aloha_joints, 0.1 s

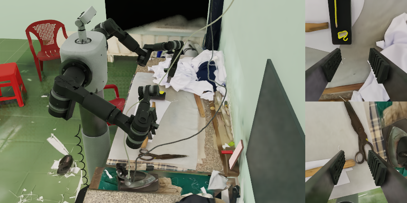R joints -20 71 9 -108 61 101 102, 395 -202 133, 20 -7 -98, -31 -95 0, 39. L joints -124 -63 129 -107 -56 124 129, 453 422 137, -25 1 -97, 2 100 0, 48. Camera 541 -1560 1297, -9 82 -56, 99 10 0
[-2.160, -1.108, 2.246, -1.859, -0.983, 2.158, 2.247, 0.60, -0.353, 1.233, 0.161, -1.886, 1.058, 1.759, 1.779, 0.49]

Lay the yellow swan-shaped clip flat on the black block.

done
